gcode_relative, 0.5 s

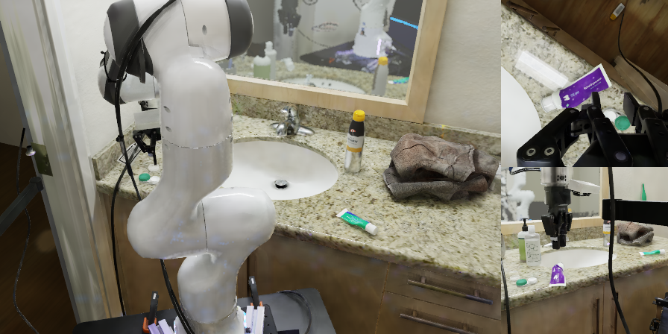R 479 58 131, 0 0 -100, -3 100 0, 33. Camera -699 57 845, 83 -17 -54, -20 -98 0

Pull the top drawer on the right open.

G91 G1 X2.4 Y-55.5 Z-7.9 A3.2 B1.3 C-8.2 S33.7
